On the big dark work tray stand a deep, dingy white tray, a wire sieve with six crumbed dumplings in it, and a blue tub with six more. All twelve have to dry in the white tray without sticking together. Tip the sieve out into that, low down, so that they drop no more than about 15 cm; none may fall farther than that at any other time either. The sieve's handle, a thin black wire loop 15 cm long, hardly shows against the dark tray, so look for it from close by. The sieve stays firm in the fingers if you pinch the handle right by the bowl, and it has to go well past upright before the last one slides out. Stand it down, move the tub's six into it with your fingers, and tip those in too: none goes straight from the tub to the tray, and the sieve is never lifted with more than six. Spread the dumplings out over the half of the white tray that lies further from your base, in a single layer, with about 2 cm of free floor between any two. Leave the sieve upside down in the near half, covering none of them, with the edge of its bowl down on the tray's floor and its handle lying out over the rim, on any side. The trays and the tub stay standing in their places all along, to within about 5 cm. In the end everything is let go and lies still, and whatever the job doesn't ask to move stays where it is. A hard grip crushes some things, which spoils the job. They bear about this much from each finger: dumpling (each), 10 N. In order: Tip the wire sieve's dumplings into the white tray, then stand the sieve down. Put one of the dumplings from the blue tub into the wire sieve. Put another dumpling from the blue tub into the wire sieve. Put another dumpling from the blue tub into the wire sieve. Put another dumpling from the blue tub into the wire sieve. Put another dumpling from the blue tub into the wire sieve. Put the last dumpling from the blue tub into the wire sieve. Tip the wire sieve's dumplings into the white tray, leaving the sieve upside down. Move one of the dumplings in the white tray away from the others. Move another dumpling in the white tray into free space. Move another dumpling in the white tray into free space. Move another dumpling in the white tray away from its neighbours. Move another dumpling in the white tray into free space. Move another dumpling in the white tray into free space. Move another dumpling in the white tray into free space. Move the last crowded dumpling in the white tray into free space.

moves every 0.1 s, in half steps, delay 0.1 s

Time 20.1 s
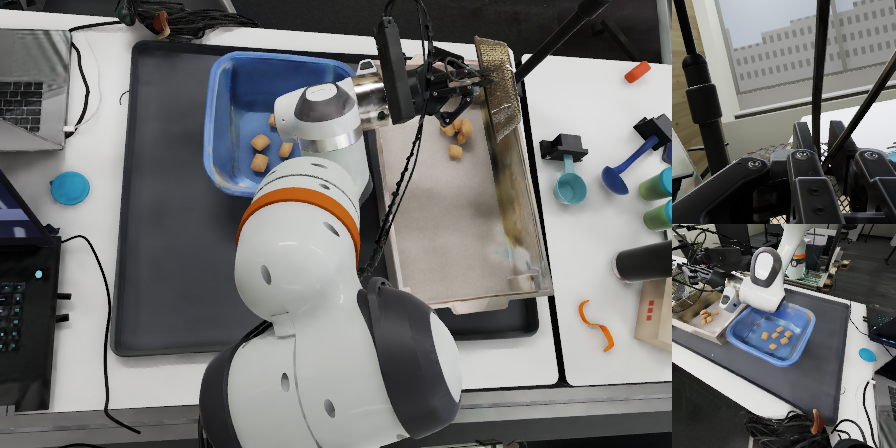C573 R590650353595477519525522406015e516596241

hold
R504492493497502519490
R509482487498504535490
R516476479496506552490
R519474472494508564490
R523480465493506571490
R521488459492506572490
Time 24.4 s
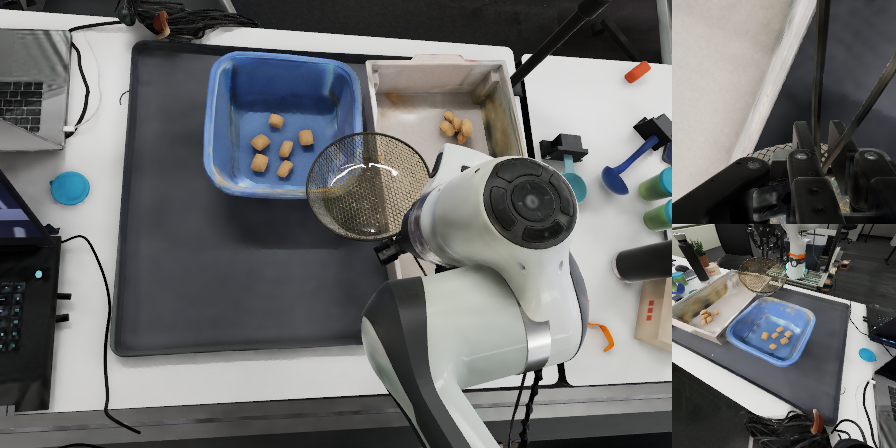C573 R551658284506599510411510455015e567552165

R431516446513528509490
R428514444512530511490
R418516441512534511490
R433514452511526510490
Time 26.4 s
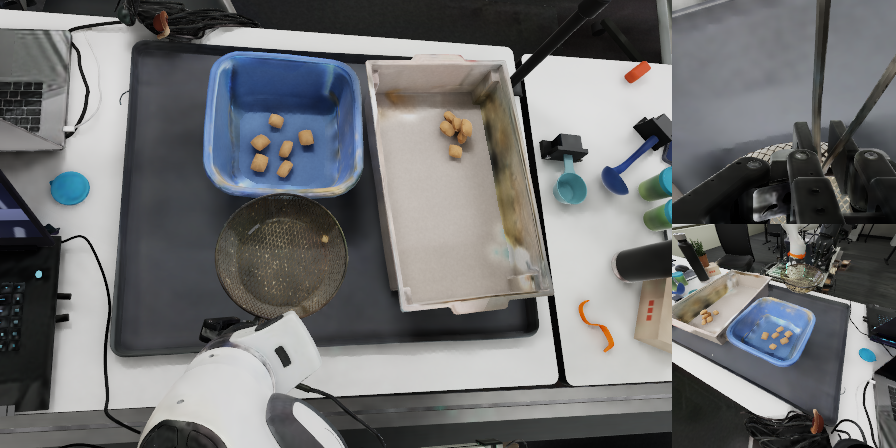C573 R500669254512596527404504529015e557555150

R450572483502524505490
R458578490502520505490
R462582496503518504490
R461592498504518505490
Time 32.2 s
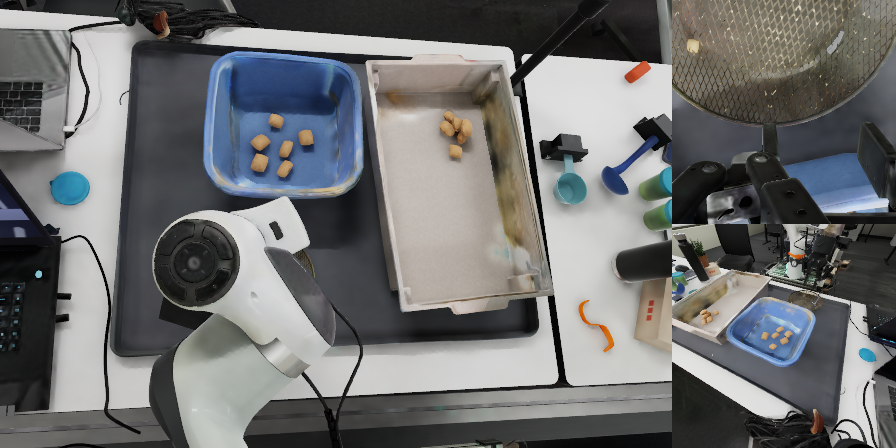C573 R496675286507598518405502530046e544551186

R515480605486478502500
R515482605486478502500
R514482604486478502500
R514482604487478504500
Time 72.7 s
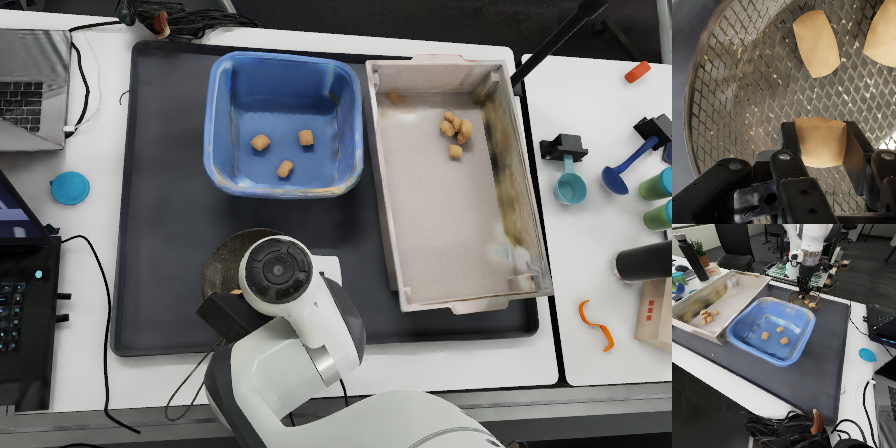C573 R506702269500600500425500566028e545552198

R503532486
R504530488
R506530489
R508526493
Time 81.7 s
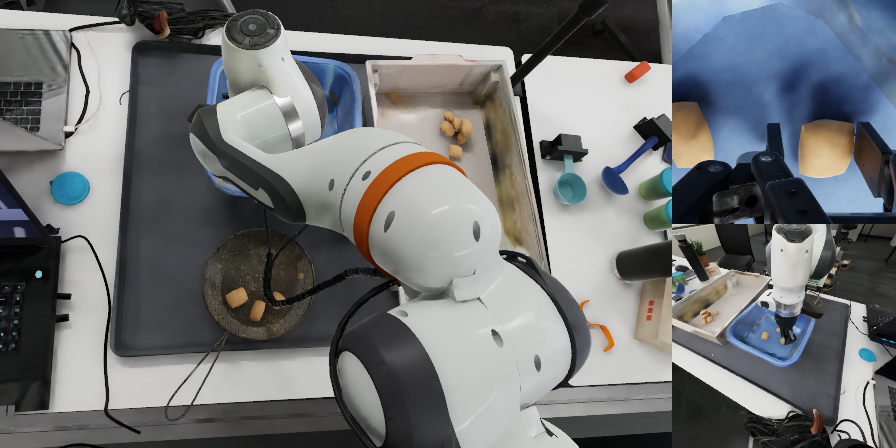C573 R496710342500600498425502566042e543589248

R498504508
R498502504
hold
hold
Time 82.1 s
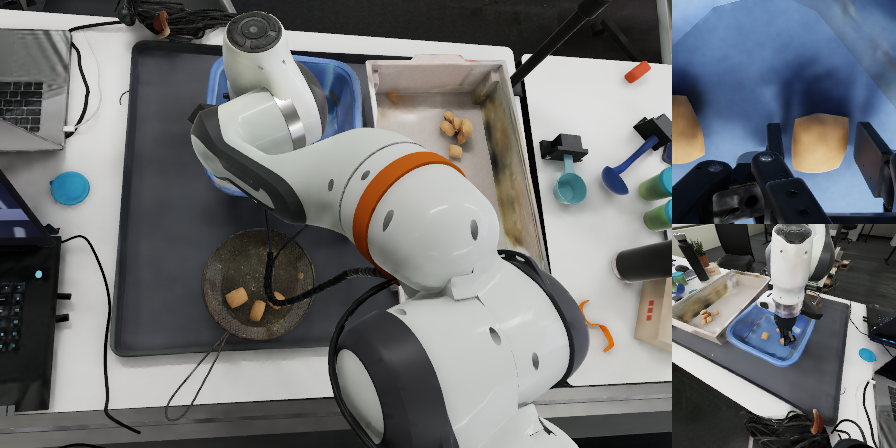C573 R496711344500600499425500566042e543589248

hold
hold
hold
hold
R501500498500500500486
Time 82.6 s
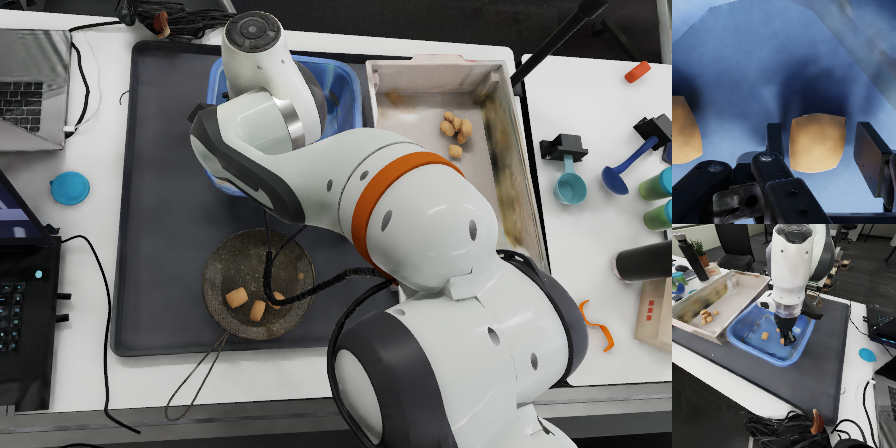C573 R496711344500600500425500566042e542589248

R501500498500500500486
R501500498500500500490
hold
R501456494
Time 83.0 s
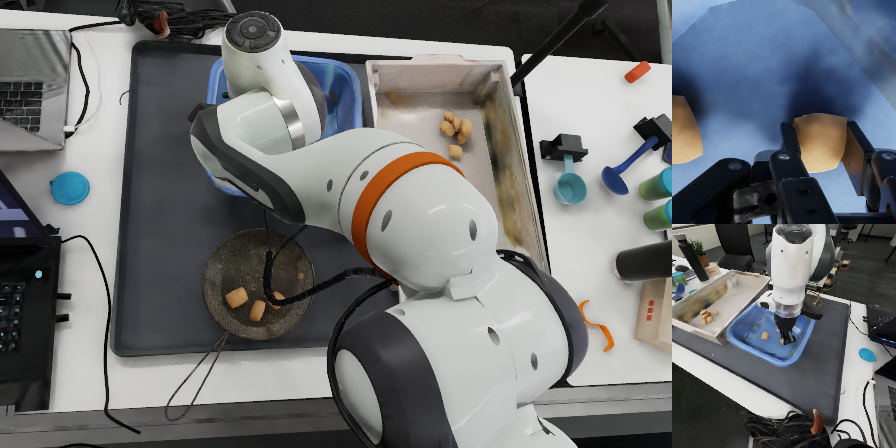C573 R496711344500600500425500566028e542589247

R503412490
R507372470500506500500
R511346445496512500500
R517350407493516501500
R518394408493512501500
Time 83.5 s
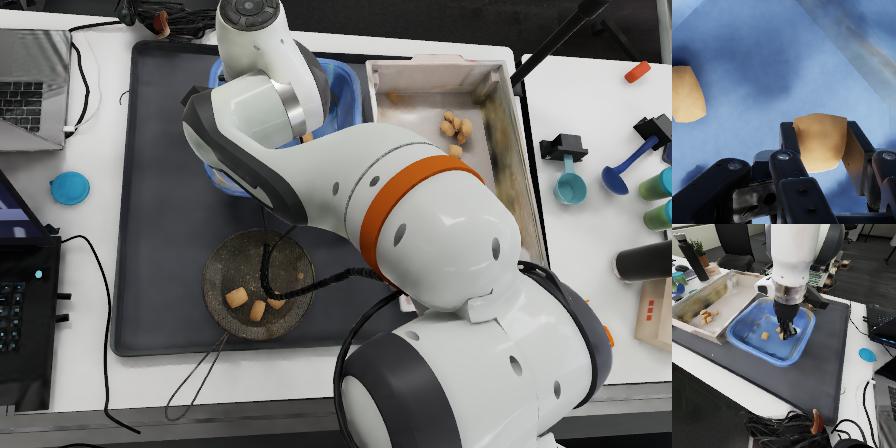C573 R496696345500600503427499569029e543583243

R524410389493514501500
R528440377492514503500
R529454366492516503500
R527466383492512503500
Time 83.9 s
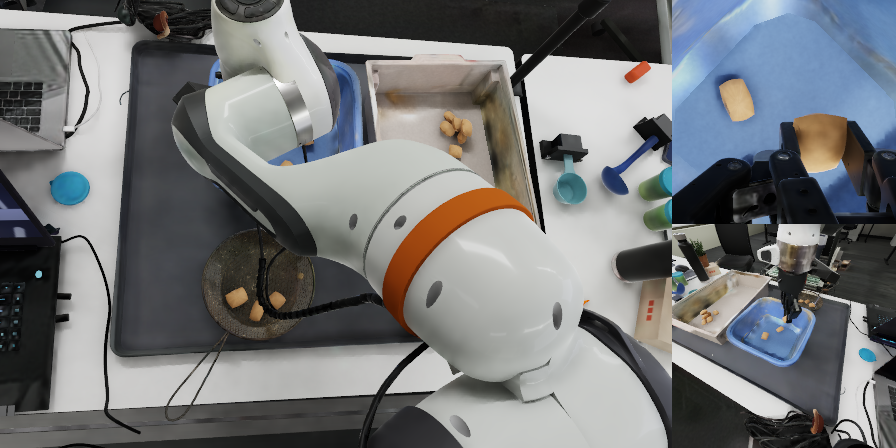C573 R498683335501600502432499573029e545571233

R527476383496512503500
R525482382498512504500
R523488381497512505500
R526494376498512504500
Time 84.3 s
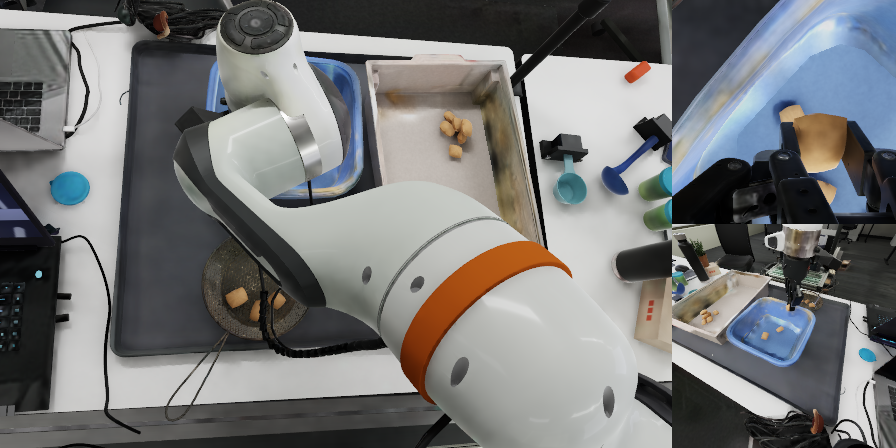C573 R501680322502600500436501577029e546563223

R527498374498514504500
R526502381500512504500
R528512381500514504500
R529520384501514503500
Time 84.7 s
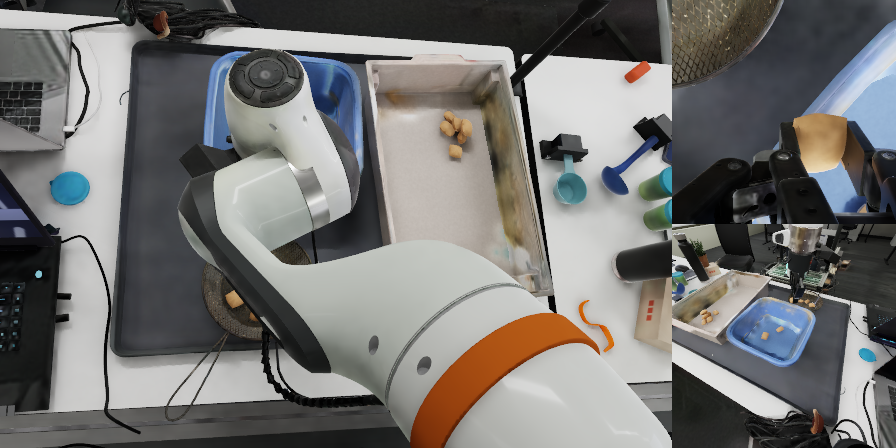C573 R503681308501600499440501580029e546558213

R529524389501514503500
R527536392501514503500
R525544396501514503500
R525550400501514503500
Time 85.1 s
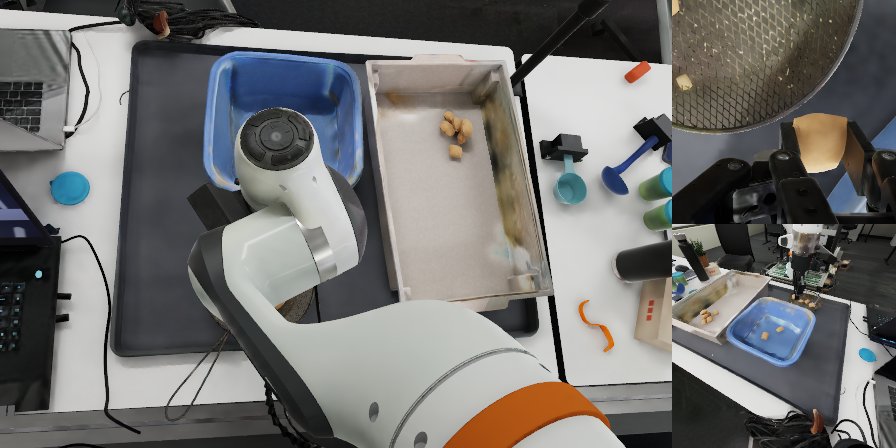C573 R506686295501600499444501583029e546554205

R525558405499514502500
R523562408499514502500
R521554421499514502500
R517552437502510501500
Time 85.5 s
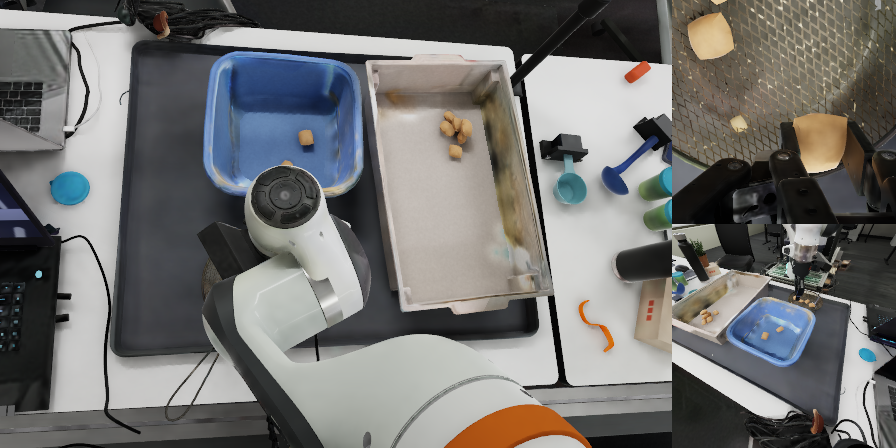C573 R508695284500600499449501586029e546554203

R513548453502508501500
R509546464
R508540472
R506538480
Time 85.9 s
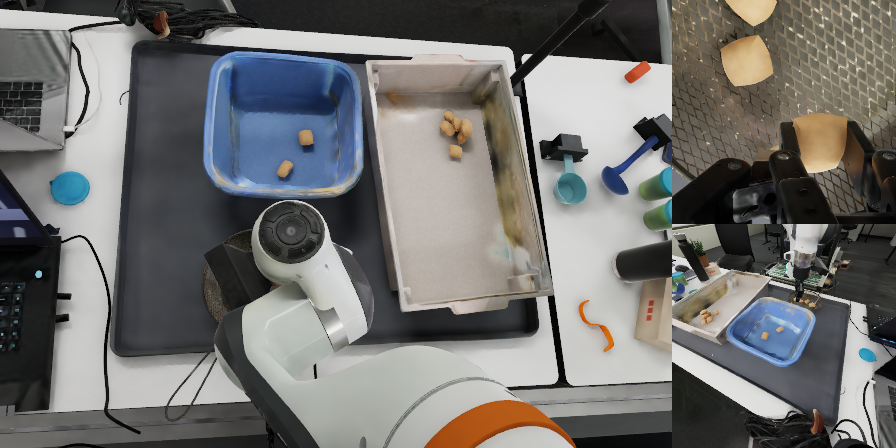C573 R510702278500600500452500588029e546554203

R506534485
R506530488
R508528488
R510526489
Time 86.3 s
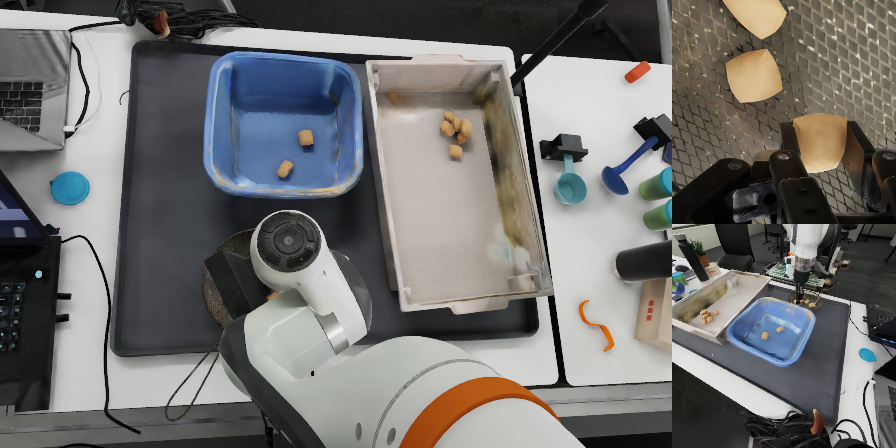C573 R509706277500600500453500588029e546555207

R511526488
R511526488
R509520487
R508516488
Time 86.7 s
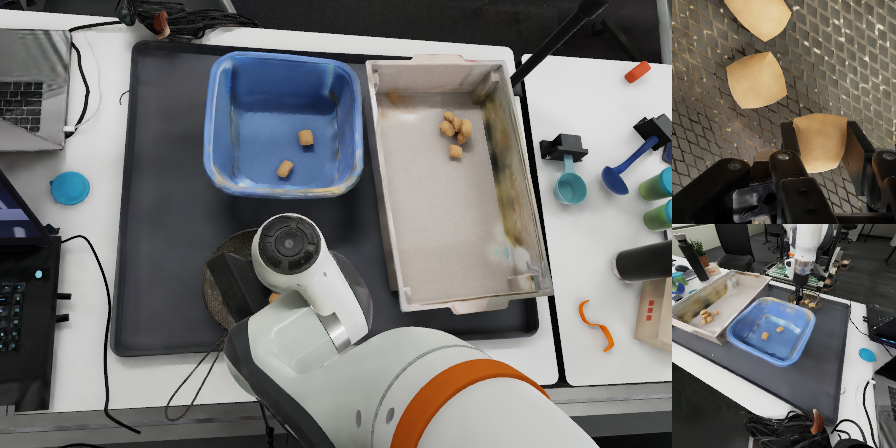C573 R510708276500600500453500588029e546556209

R507510490
R507506490
R507506490
R507504490
R506504492
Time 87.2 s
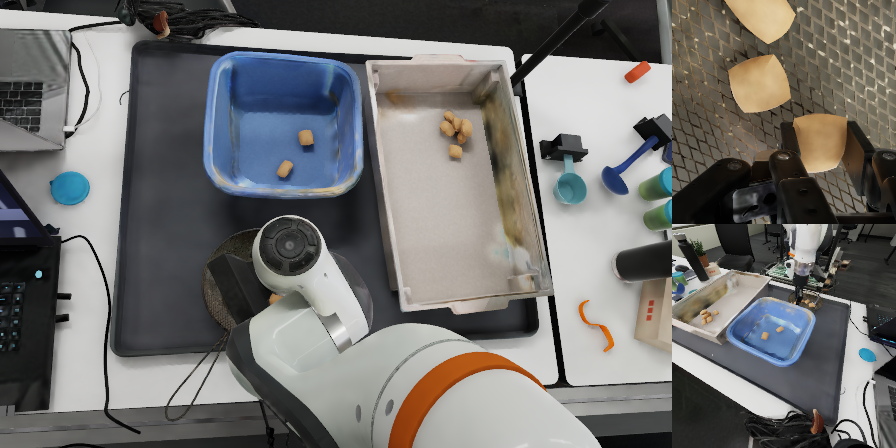C573 R510710276500600500453500588029e546556210

R505502494
R504502497
R504500500
hold
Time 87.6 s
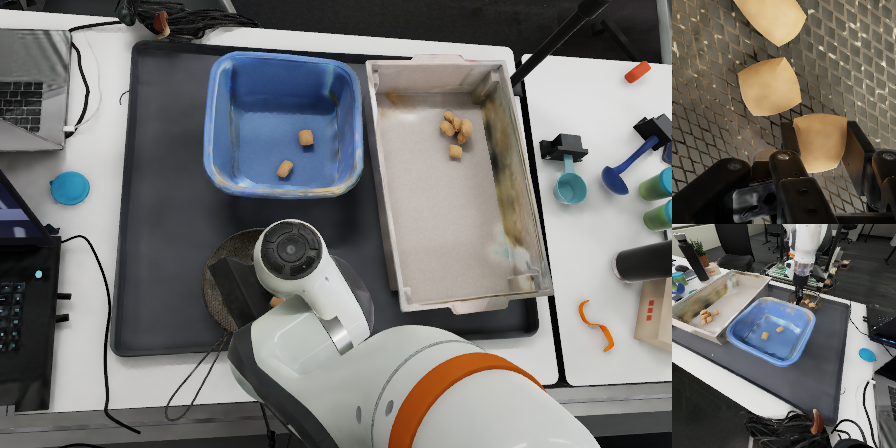C573 R510710275500600500453500588029e546556210

hold
hold
hold
hold
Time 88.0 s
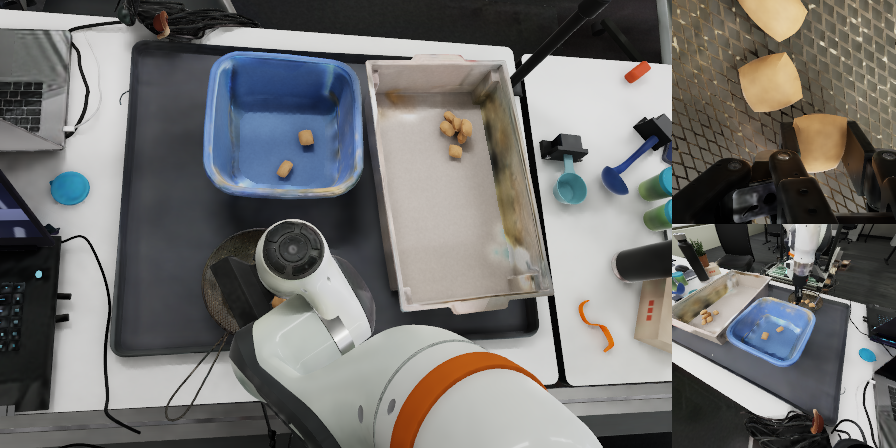C573 R511710275500600500453500588029e547556210

hold
R498498499500502500507
R498498499500502500507
R498454504500498500505
R498410508
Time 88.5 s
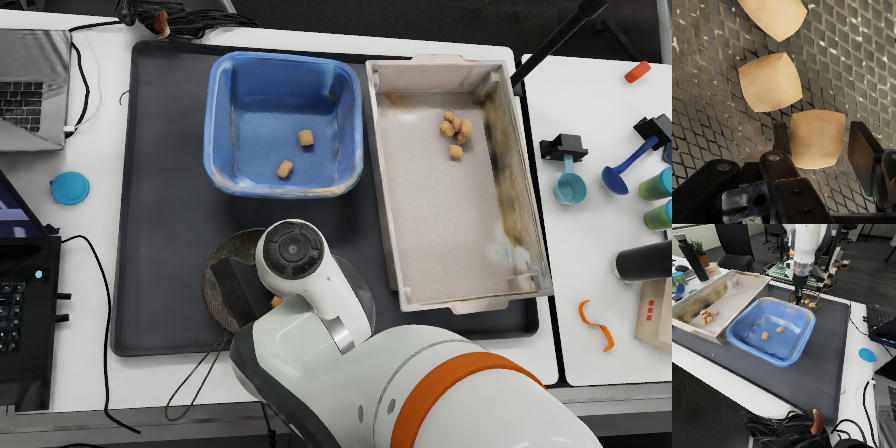C573 R511710275500600500453500588036e547556209

R500372522500486500500
R500348534498476499500
R499356558498466499500
R496374577496462500500
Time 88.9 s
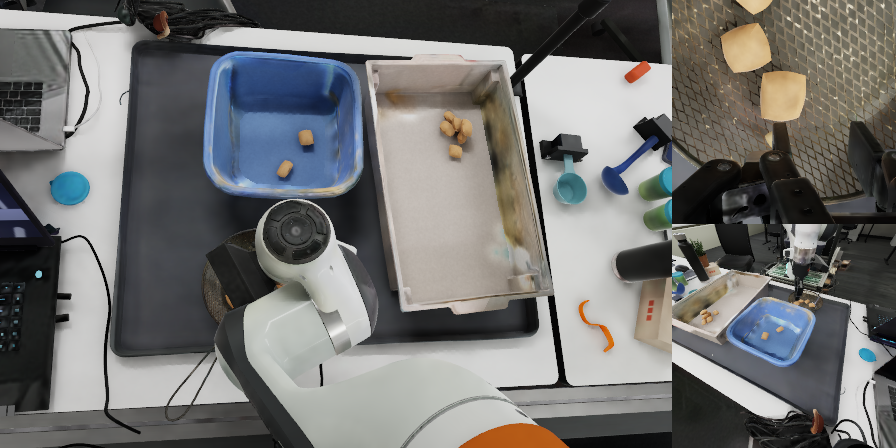C573 R511695280500600502449499586036e547553199

R493414587493462501500
R491448592490466502500
R491478574489474503500
R488498579489474503500
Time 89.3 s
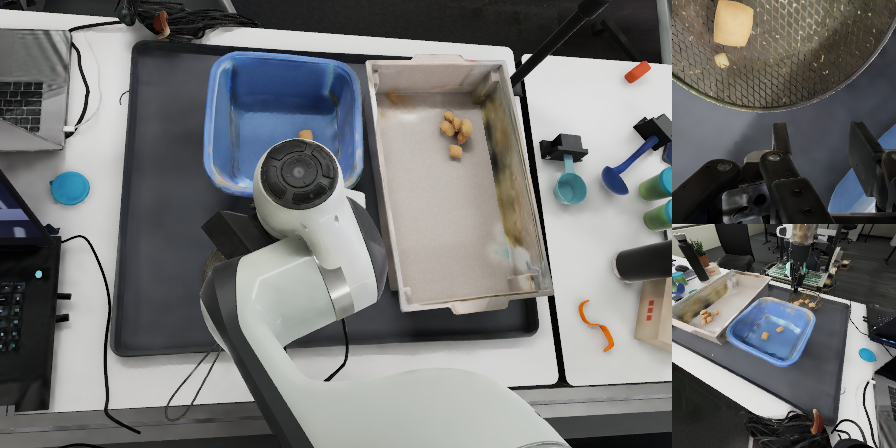C573 R511680293501600504436498576036e547552195

R490508585490474502500
R489510591490474502500
R489510600491472500500
R489512604491472500500
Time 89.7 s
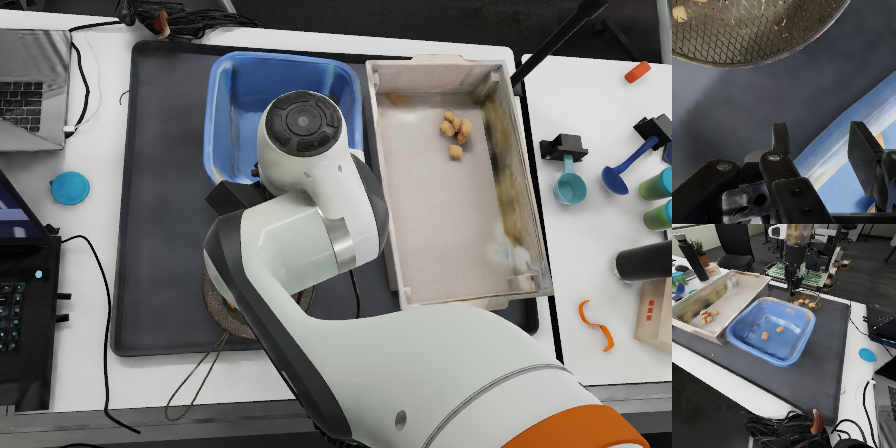C573 R510679304500600504428497569036e548554204

R489512600491472500500
R489518600489472499500
R489524600489470499500
R489548591491468500500
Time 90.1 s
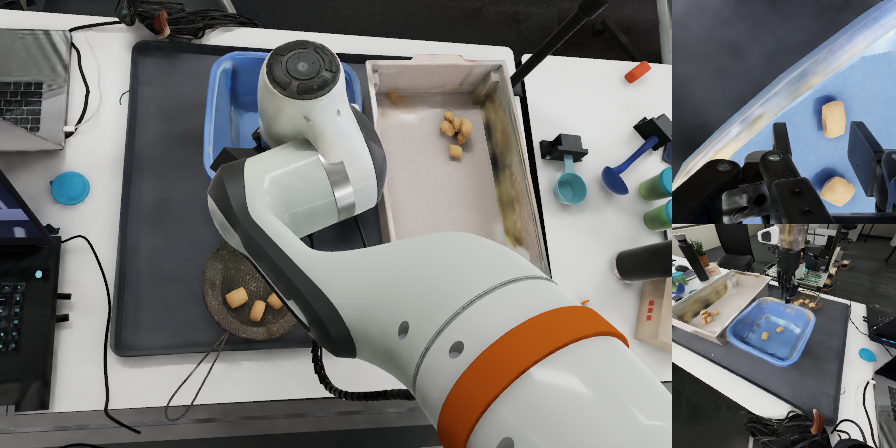C573 R510680318500600503421498561036e549559216

R489568578490466502500
R491572556490470502500
R490574540493474501500
R490566528495480502500
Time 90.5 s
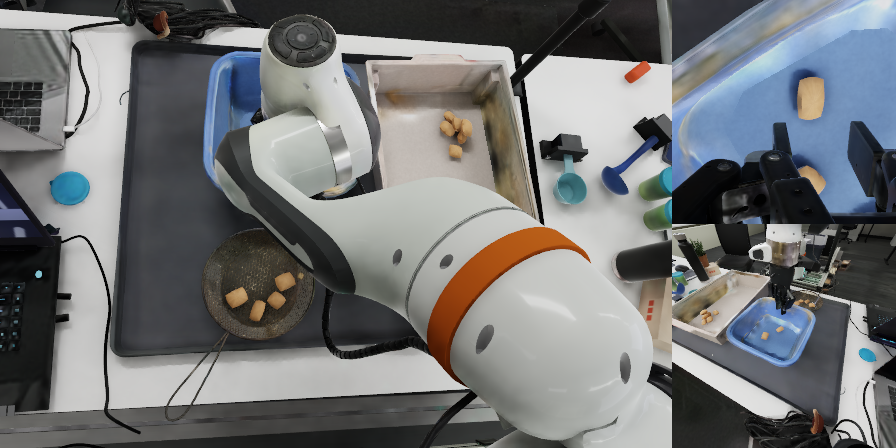C573 R510687327500600501413500550036e549566227

R489558521497482501500
R489544517497486501500
R490538515497488501500
R491532513497490501500
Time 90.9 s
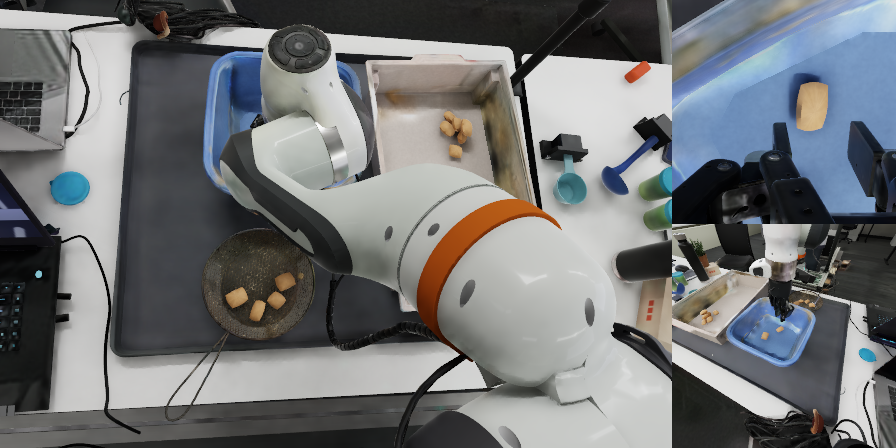C573 R509695329500600500411500545036e550570232

R491530513499490502500
R492528512499490502500
R493526510499490502500
R493526510500492500500
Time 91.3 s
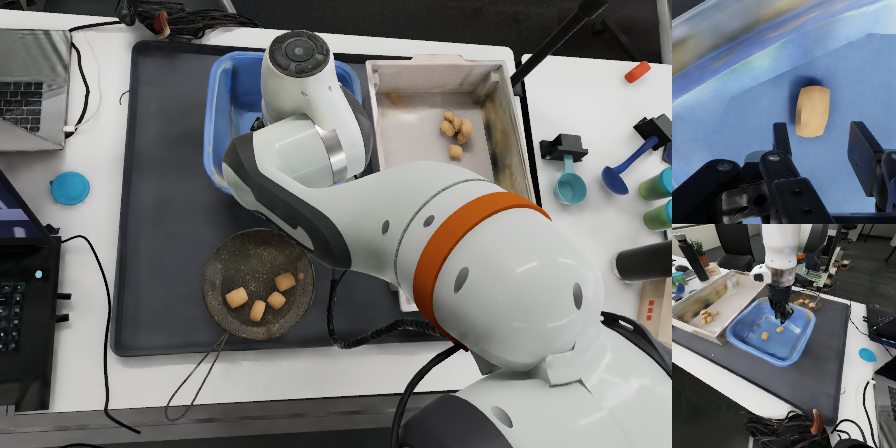C573 R509698330500600500410500543036e550572234

R493528510500492500500
R492524507498492499500
R492520507498492499500
R492514507497494501500
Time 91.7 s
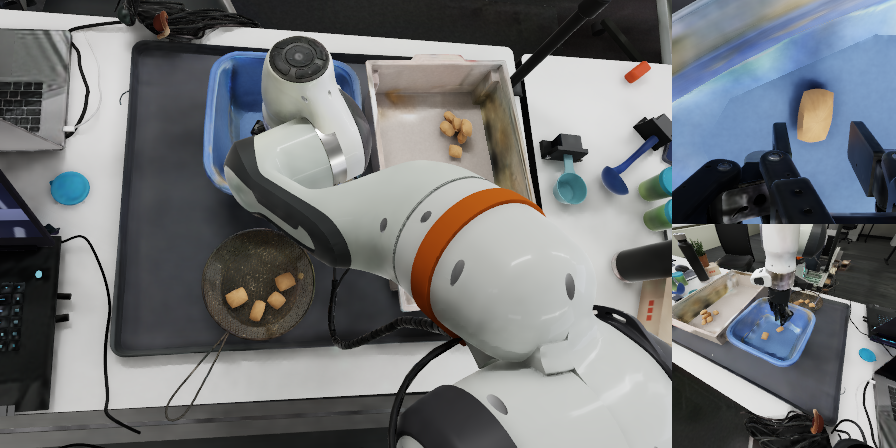C573 R509701330500600500409500542036e550573235

R491510509499494502500
R491508509499494502500
R491508509499494502500
R492508507
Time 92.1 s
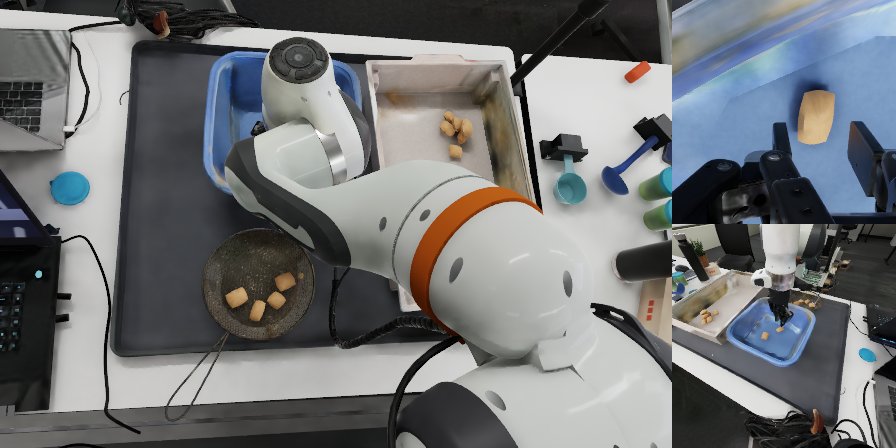C573 R509701330500600500409500541036e550573236

R491506504
R492504503
R496500500
hold
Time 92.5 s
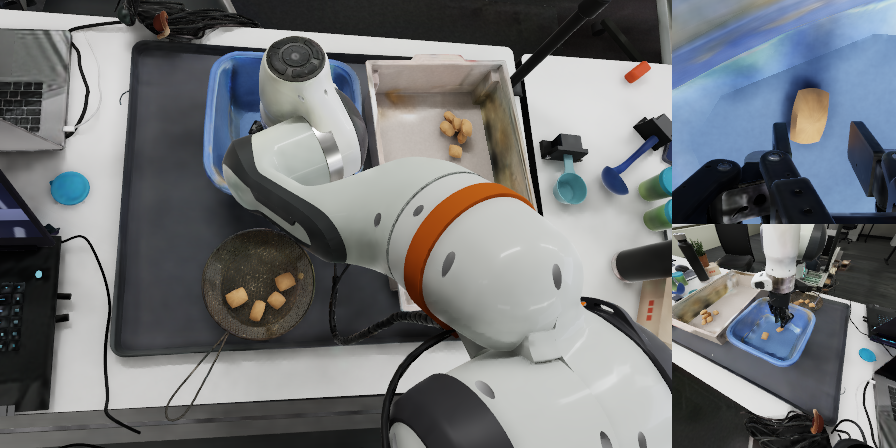C573 R508703331500600500408500539036e549574237

R499498497
R500498496
R500498496
R500498496
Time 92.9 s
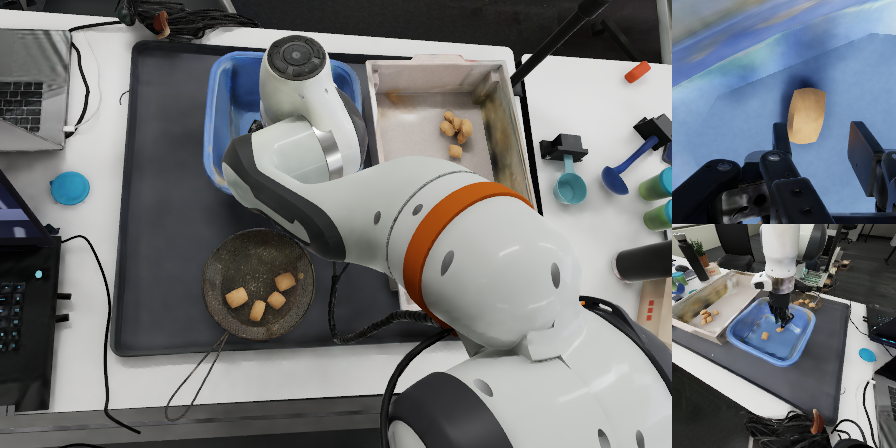C573 R508703331499600500408500540036e549574237

R502498496
R502498496
R502498496
R502498496
R502512496
R503524495
R505532496
R504530497
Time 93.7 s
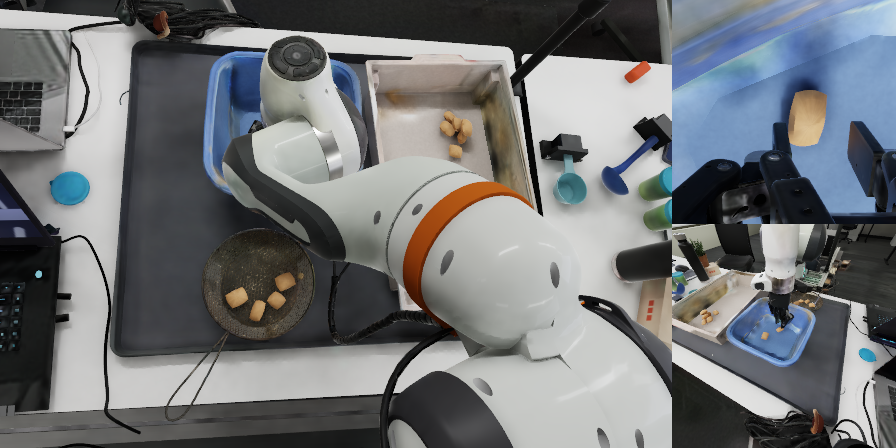C573 R508703331499600499408500540036e549575237

R500530500
R498528504
R498528504
R500526504
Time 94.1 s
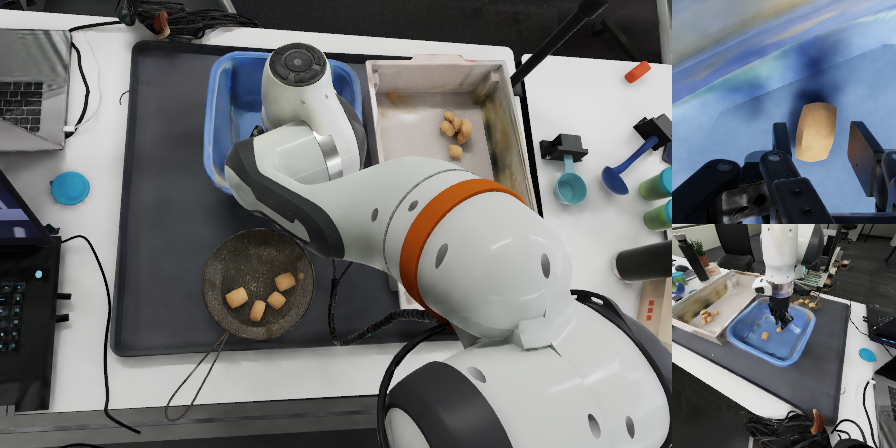C573 R508707330499600498408500540036e549576238

R499526506
R501524507
R501520507
R501518507
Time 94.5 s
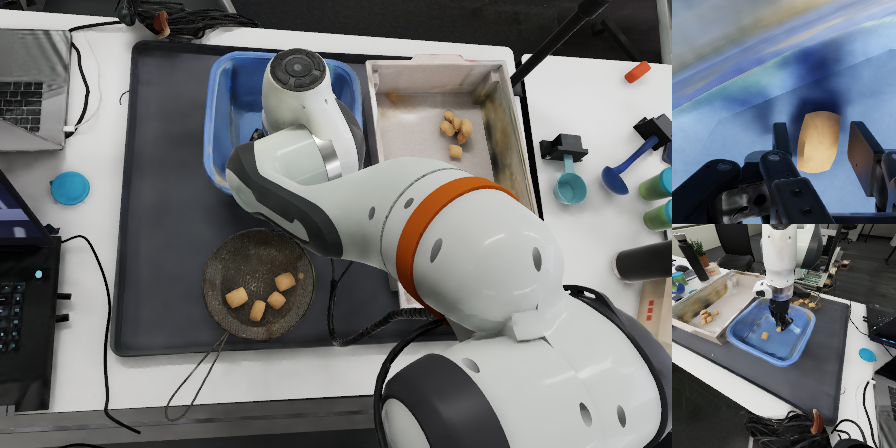C573 R508709330499600497408500540036e549577239

R501514507
R501510507
R501508507
R501508507
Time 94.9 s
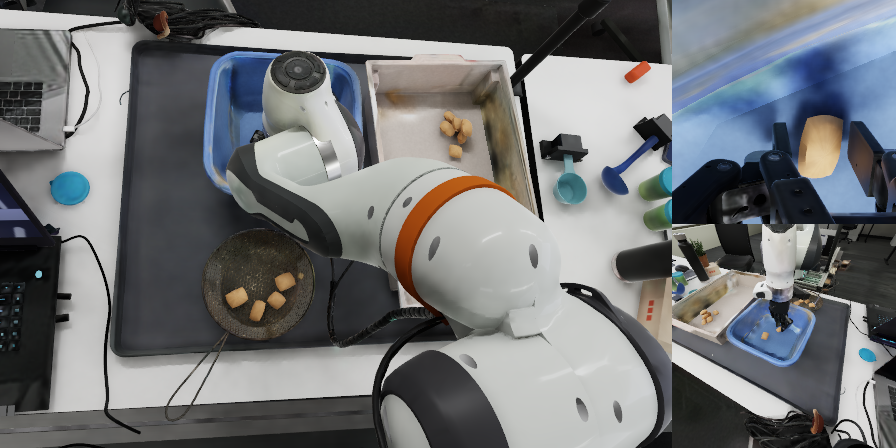C573 R508710330499600498408500540036e549578240

R501508507
R502506505
R501504503
hold
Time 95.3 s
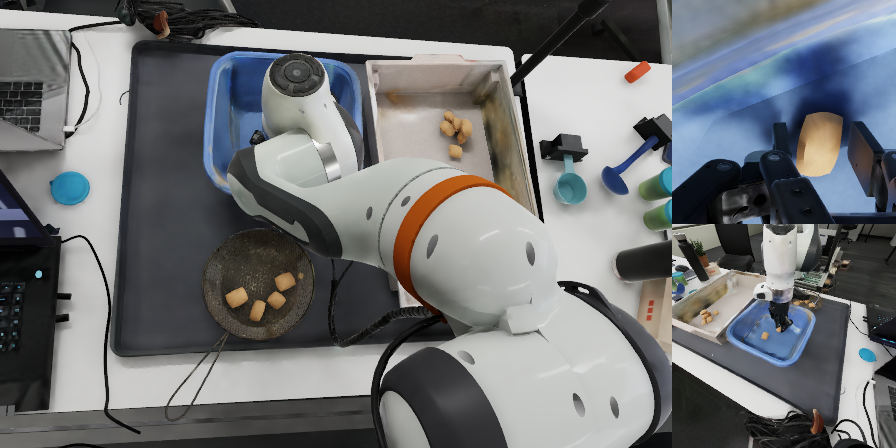C573 R508711330499600499408500539036e549578240

hold
hold
hold
hold
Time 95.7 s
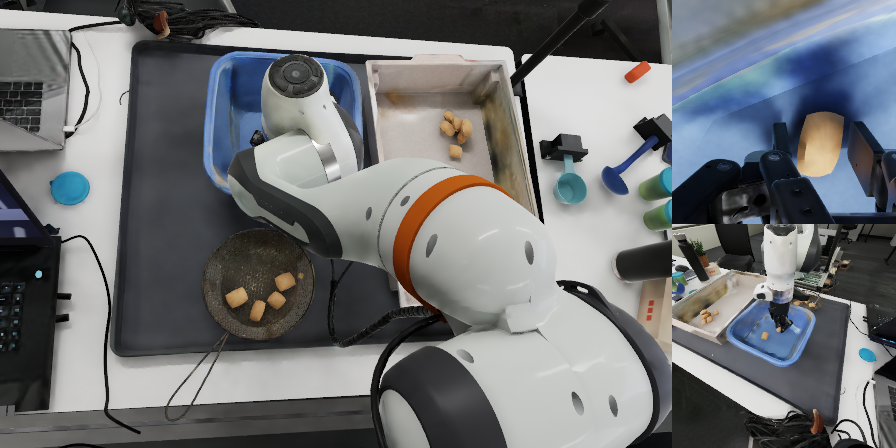C573 R508712331499600499408500539036e549578240

hold
hold
R500498500500500500486
R500498500500500500486
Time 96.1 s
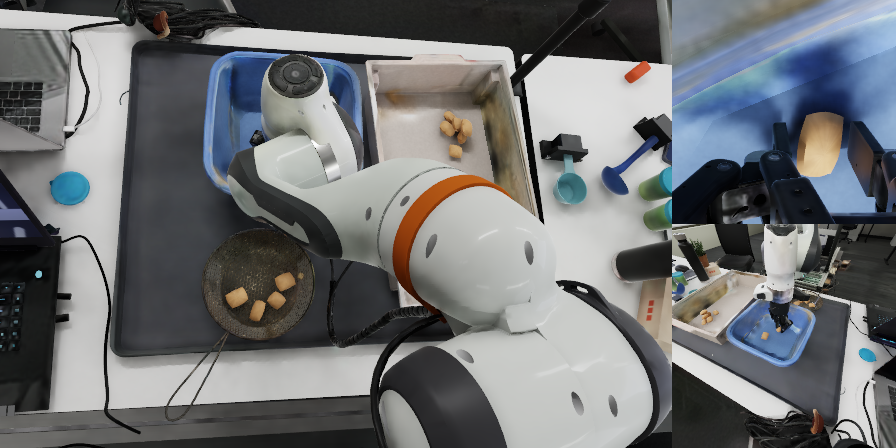C573 R508712330499600499408500540034e549578240

R500496500500500500490
hold
R499452497500498500500
R497408492500496500500
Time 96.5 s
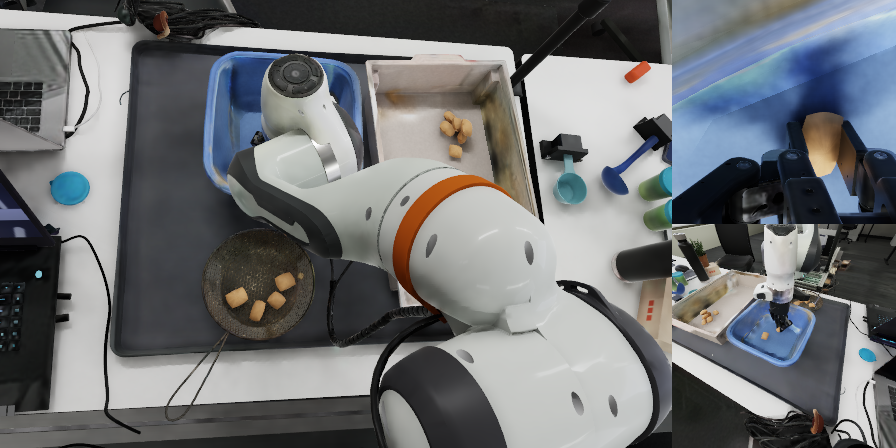C573 R508711331499600500408500540022e549578240

R494370477498488499500
R493344458496478498500
R489340438494472499500
R490348423493468501500
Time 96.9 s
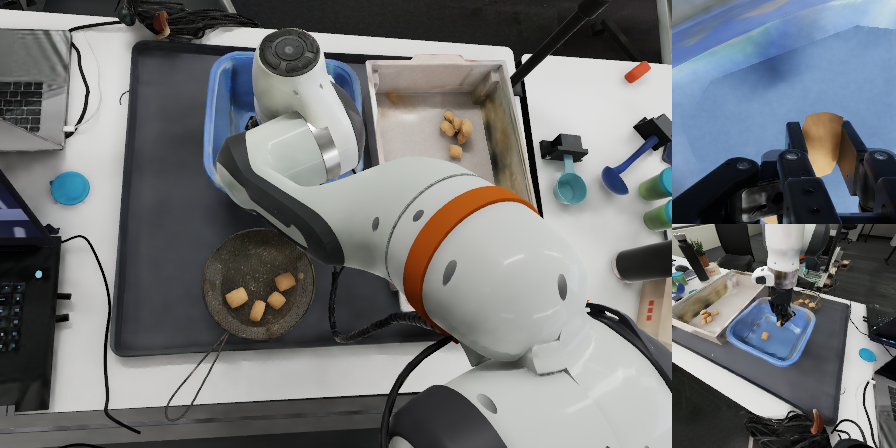C573 R506695332501600502406500535022e549572234

R488390401492470503500
R487428387492470503500
R488464388492474503500
R487490383493476501500
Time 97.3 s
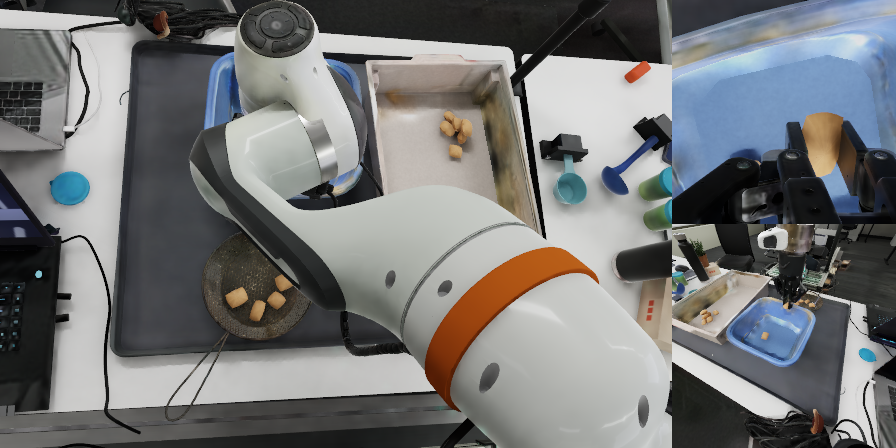C573 R502678323501600502403500523022e548562222

R485502382493476501500
R483508385495476502500
R482524391498476504500
R483538399498476504500
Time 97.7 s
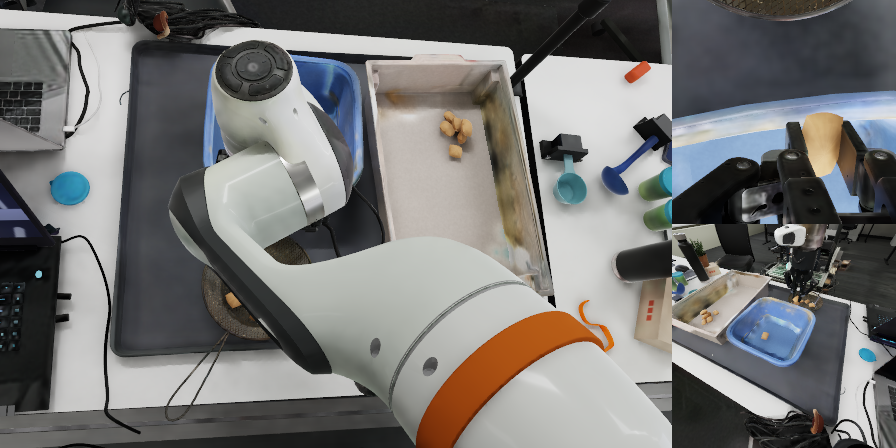C573 R498679309502600500401502513022e547558214

R484550404498476504500
R485558407498476504500
R484562410498476504500
R484562413498476504500
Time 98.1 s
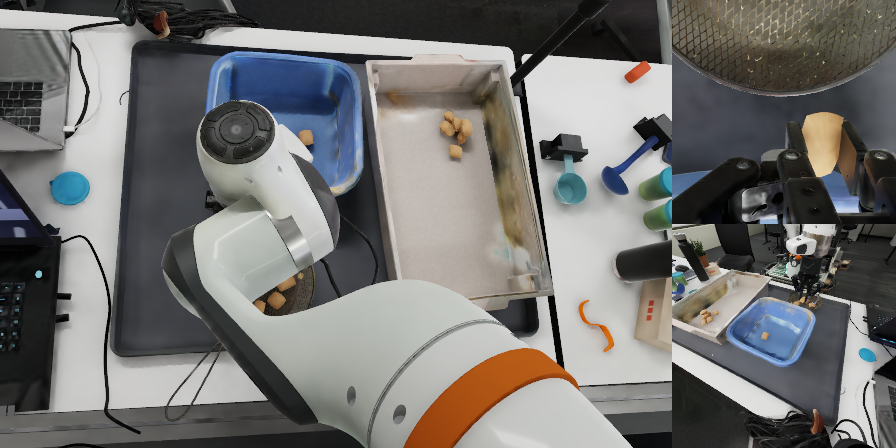C573 R495686297502600500400502503022e546556210

R483562415499476502500
R484560417501476503500
R488554428502478501500
R493556444500482500500
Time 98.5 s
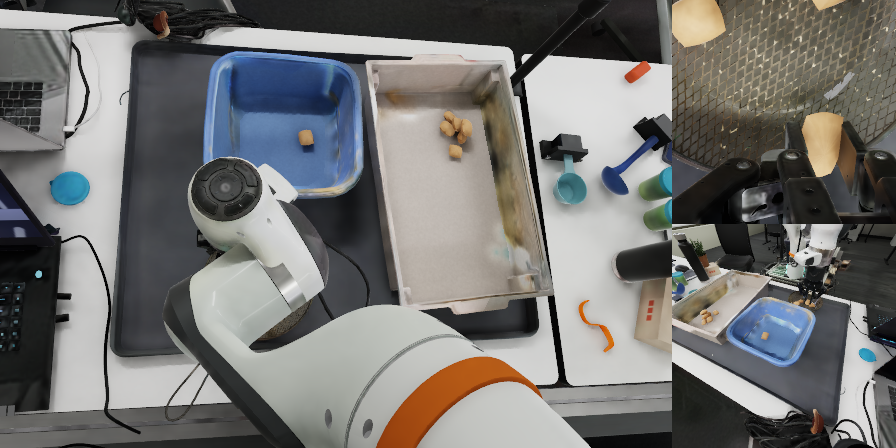C573 R491695286500600499400500494022e545556210

R498554461500486500500
R498552474499490502500
R499544481499494502500
R500540487
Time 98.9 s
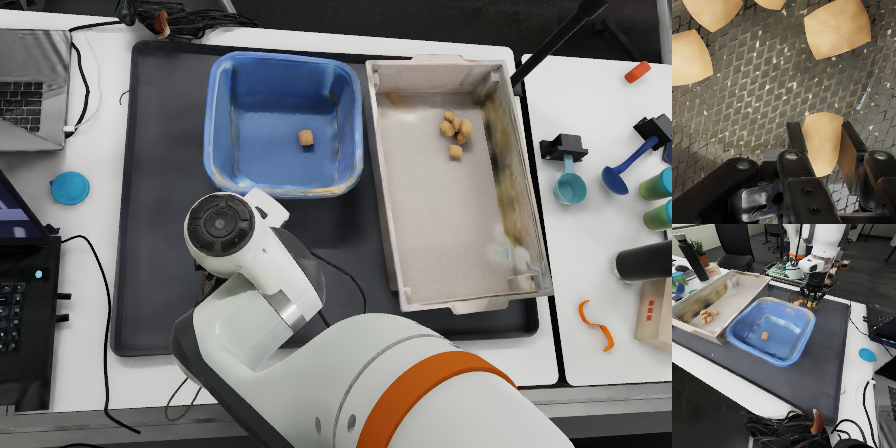C573 R490702280501600500401501486022e544557211

R501536489
R500532491
R500530491
R500526491
